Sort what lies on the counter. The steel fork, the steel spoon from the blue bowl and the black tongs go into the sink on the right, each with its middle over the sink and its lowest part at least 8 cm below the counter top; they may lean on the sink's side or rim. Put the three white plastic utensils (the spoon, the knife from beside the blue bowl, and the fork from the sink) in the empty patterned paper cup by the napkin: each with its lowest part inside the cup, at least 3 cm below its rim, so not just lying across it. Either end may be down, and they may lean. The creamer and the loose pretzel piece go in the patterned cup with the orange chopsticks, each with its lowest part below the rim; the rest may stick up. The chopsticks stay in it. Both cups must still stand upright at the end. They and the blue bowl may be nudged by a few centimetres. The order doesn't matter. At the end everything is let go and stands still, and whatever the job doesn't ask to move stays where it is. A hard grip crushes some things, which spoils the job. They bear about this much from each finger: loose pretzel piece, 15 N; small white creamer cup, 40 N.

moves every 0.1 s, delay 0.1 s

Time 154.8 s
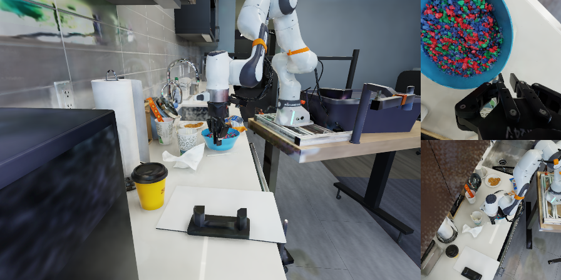C520 R508585464502600501550500413022e568446532

R500498510
R499498509
R500498509
R500498507
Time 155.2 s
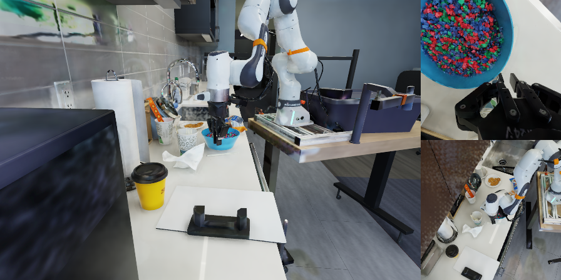C520 R508585465501600501550500413022e569445533

R500498504
hold
hold
R499501498
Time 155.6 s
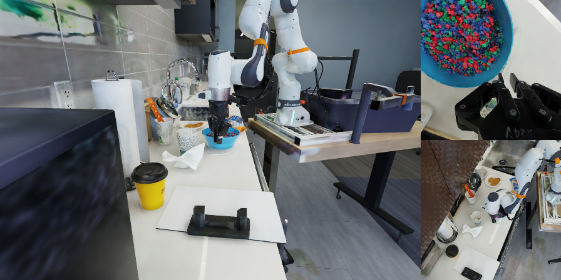C520 R508584467500600500550500413022e570444534

R499501498
R499501498
R499501498
R499501498
R499501498
R499501498
R499501498
R491504493502502496500
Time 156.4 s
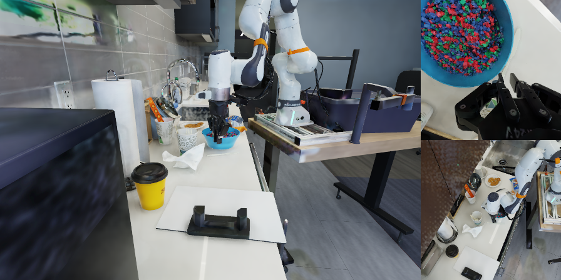C520 R508584467500600500550501413022e570444534

R483506488504504492500
R480516487504505491500
R481524486503505491500
R488526488502504492500
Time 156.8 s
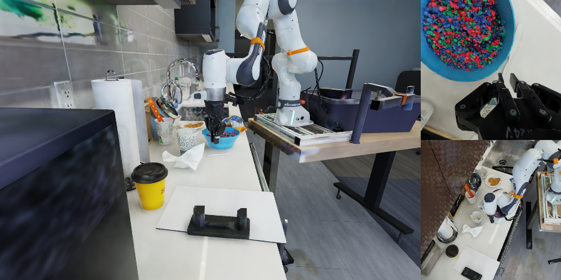C520 R505584466502600503549502413022e568446533

R495526491501503493500
R499523493501503495500
R501519494500503495500
R501515495500502496500
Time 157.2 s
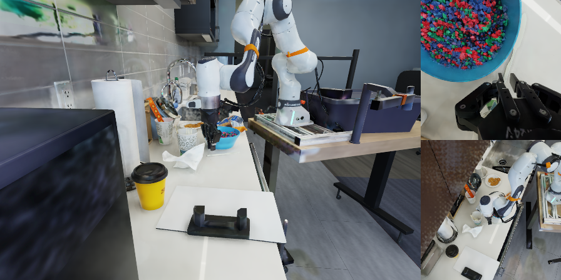C520 R502591465506600505548502412022e562452529

R501513495500502497500
R500510495500502497500
R500509495499502498500
R500508495499502498500
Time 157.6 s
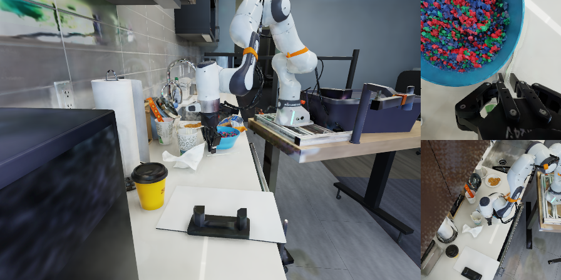C520 R503594465507600506548501412022e561454529

R499508495499502498500
R499509494499502498500
R499509494
R499510494
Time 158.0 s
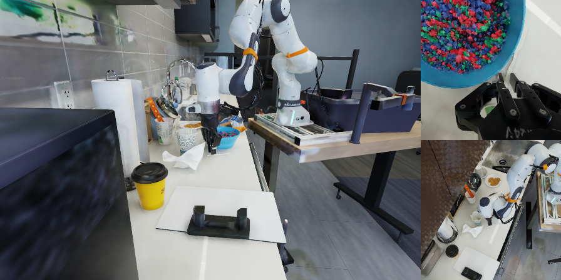C520 R503595465508600506547501412022e561455528

R499508494
R498507494
R498506494
R498506494
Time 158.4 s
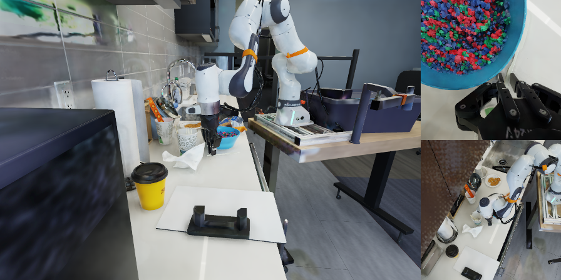C520 R503596465508599506547501412022e560455528

R498506494
R498506494
R499506495
R499506495
R500506497
R500505498
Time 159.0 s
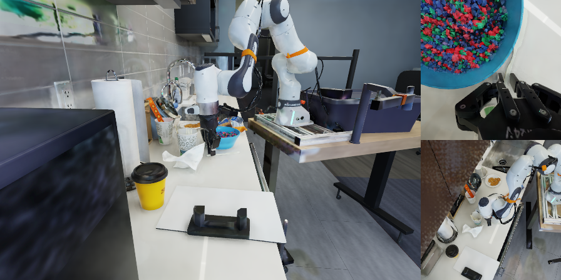C520 R502596464509599504546500411022e560456528

R501504501
R500500500
R500500500
hold
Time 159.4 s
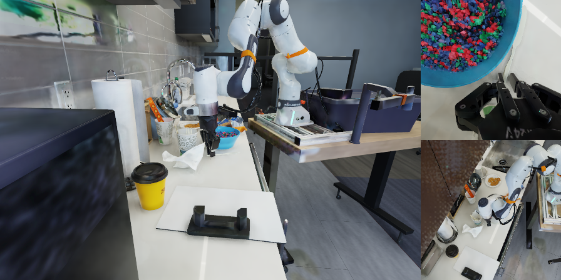C520 R502597463509600504546500411022e559457527

hold
R502500502
R502500502
R502500502
R504500504
R505499506
R505500506
R505501506
R505501506
R505502506
R505503506
R505504506
R505504506
R505504506
R505504506
R505504506
R505504506
R505504506
R505504506
R505504506
R505504506
R505504506
R505504506
R505504506
R505504506
R506498506
R506492506
R506492507
R507492507
R507492507
R507492507
R507492507
R507492507
R507492507
R506492507
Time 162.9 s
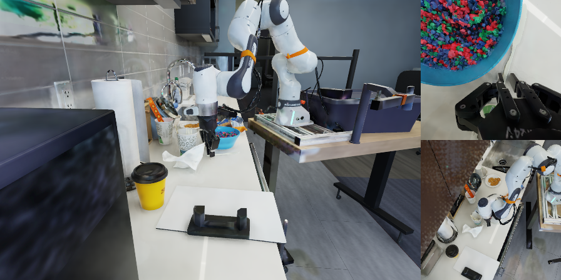C520 R502597463509600504546499411022e559457527

R504492505
R501492503
R499494501
R499497500
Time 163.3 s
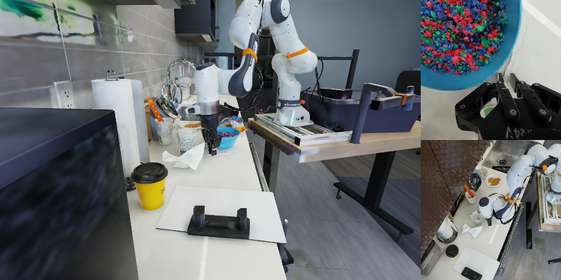C520 R503595464509599505546500411022e560455528

hold
R499502499
R499502499
R499502499
R499502499
R499502499
R499502499
R499502499
R499502499
R499502499
R497503498500500500505
R495505497500500500505
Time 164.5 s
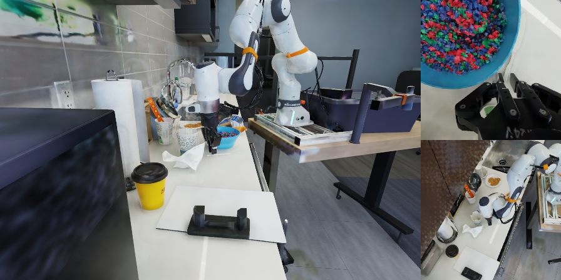C520 R503594465509599505546500411022e561454528

R495506497
R495507496
R495508496
R495508496
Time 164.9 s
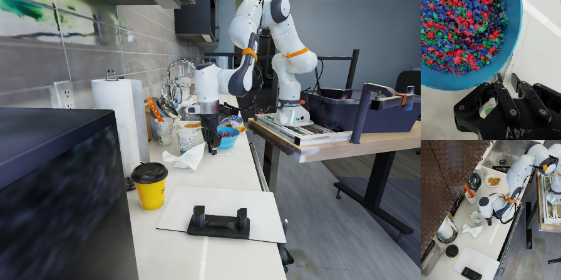C520 R503596465510599505546500411026e561455528

R495508496
R495508495
R495507495
R495507495
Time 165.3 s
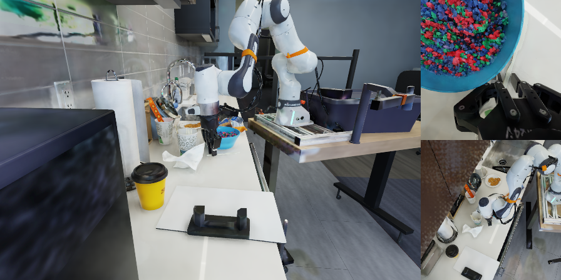C520 R503596465510599505546500411026e560456528

R495507495
R495507495
R495507496
R496505497
R498505498
R499505499
